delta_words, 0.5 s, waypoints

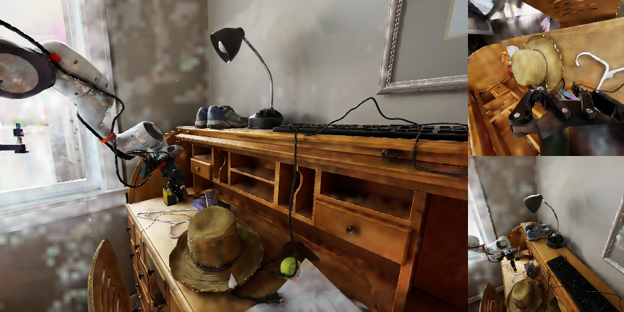R -200 298 714, 51 75 -42, -42 65 64, 60. Camera 458, 0 18 98, 100 -1 0

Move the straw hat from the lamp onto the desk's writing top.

R right 1 down 2 away 1 tipaway 0 close 1
